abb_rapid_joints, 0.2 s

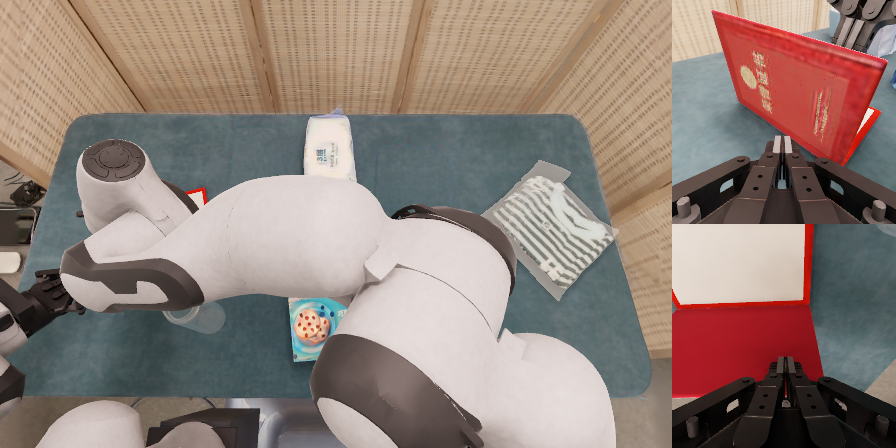R joints 28 38 32 -100 0 150 84, 380 385 154, -8 42 -90, -98 -21 -1, 1. L joints -83 -18 141 -149 -74 128 115, 357 469 88, 73 -48 -49, -56 -83 -2, 1. Camera 157 -23 868, 36 -1 -93, 0 -100 1
T_ROB_R: MoveAbsJ [27.7,37.6,32.2,-100.0,0.0,150.3,84.2], vmax, fine, tool0;
T_ROB_R: g_MoveTo 1.3;
T_ROB_L: MoveAbsJ [-82.9,-18.2,141.0,-149.3,-73.8,128.1,114.5], vmax, fine, tool0;
T_ROB_L: g_MoveTo 1.3;

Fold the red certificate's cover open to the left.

T_ROB_R: MoveAbsJ [33.0,43.4,29.3,-91.0,-1.0,148.0,86.4], vmax, fine, tool0;
T_ROB_R: g_MoveTo 0.0;
T_ROB_L: MoveAbsJ [-79.3,-10.7,140.4,-149.9,-69.7,122.3,108.3], vmax, fine, tool0;
T_ROB_L: g_MoveTo 0.0;
